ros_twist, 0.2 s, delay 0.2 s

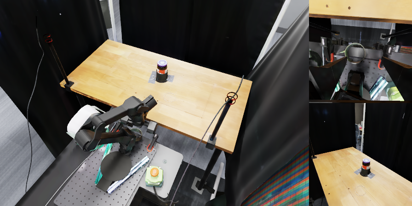R 112 -14 83, 14 7 -99, 16 -99 -5, 86. Camera -377 -386 1031, 55 32 -77, 50 -87 0

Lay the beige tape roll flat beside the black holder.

twist: {linear: {x: 0.009, y: -0.002, z: -0.032}, angular: {x: -0.01, y: 0.03, z: 0.01}}
gripper: {position: 0.077}
